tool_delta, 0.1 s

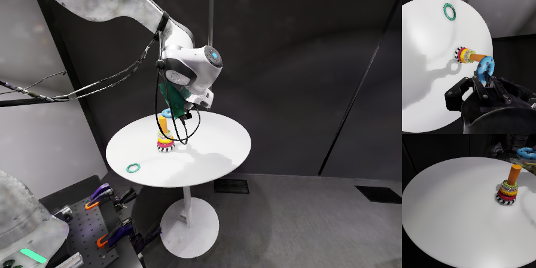R -115 257 654, -44 71 55, -45 -71 54, 27. Camera 494, 0 49 87, 100 1 0

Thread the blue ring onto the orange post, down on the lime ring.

R506531507500499502473
